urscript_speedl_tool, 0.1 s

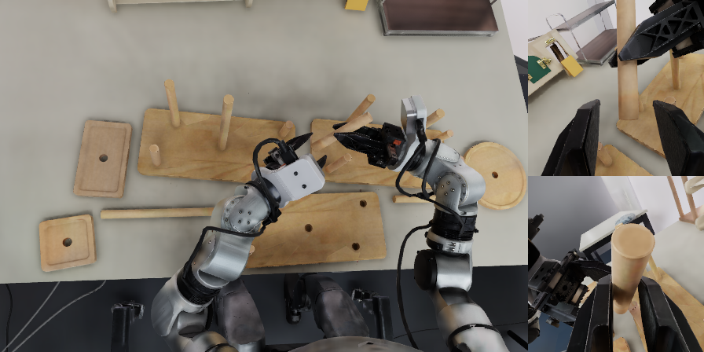R 200 500 210, -97 -6 21, 16 49 86, 15. L 164 517 189, 71 19 67, 62 29 -73, 36. Camera 704, 15 95 26, 99 -16 0

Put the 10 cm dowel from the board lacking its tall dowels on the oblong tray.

speedl(in_tool([0.000, 0.000, 0.000, 0.00, 0.00, 0.00]), a=5) # right
rq_move(255) # right
speedl(in_tool([-0.001, 0.007, 0.025, -0.04, 0.02, -0.01]), a=5) # left
rq_move(186) # left
